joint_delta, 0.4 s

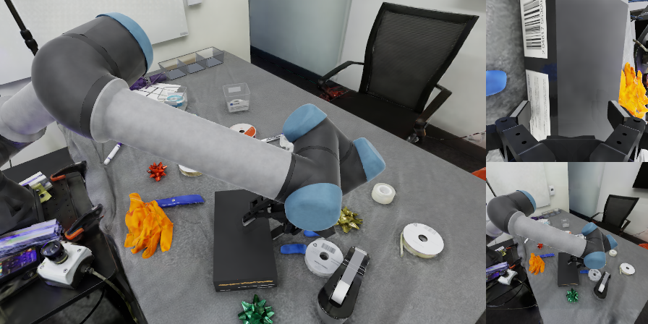R joints -228 -27 47 -66 -101 79, 499 -421 48, -60 38 -70, -60 37 71, 85. Camera 271 -725 601, 40 63 -67, 82 -58 -5

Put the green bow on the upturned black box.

R472357643343522449501
